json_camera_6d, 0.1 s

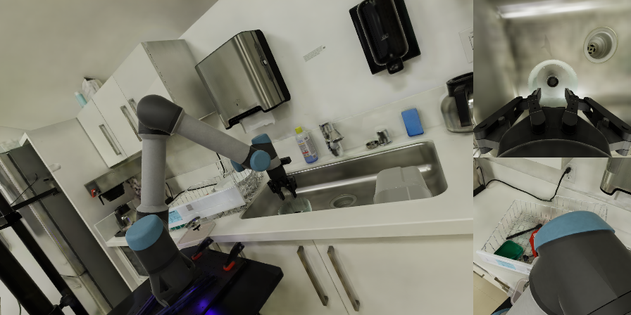R 230 174 1072, 45 87 18, 69 -21 -69, 54. Camera 572, -45 -88 -18
{"arm": {"position": [0.230, 0.174, 1.072], "rotation": [0.570, -0.438, 0.696, 0.688, -0.209, -0.695], "gripper": 0.054}}

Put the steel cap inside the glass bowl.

{"done": true}
